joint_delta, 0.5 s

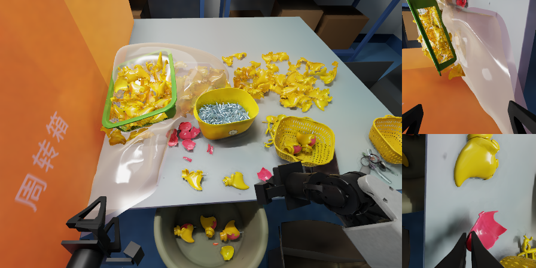R joints -13 -44 31 111 38 -22 66, 538 -182 50, 40 26 -88, 88 16 45, 5. L joints -29 -9 8 -126 -92 -12 25, 456 240 80, 95 -2 -32, -32 -1 -95, 89. Camera 360 26 537, 58 -2 -82, -1 -100 1

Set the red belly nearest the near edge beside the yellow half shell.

R514504502483499514475496 L500500500500500500500501
